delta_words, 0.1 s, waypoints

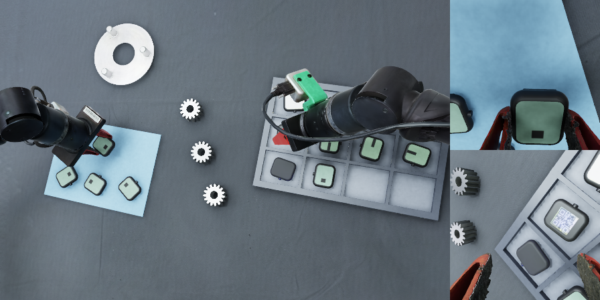R -39 754 140, -54 84 0, 77 49 40, 58. L -423 807 148, 8 100 -2, 62 -3 79, 36. Camera 852, -21 97 15, 98 21 0

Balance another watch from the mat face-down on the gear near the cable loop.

R left 30 up 40 tipaway 18 ccw 16 tipleft 23 open 1 L right 60 up 50 tipaway 1 cw 17 tipright 26 close 12
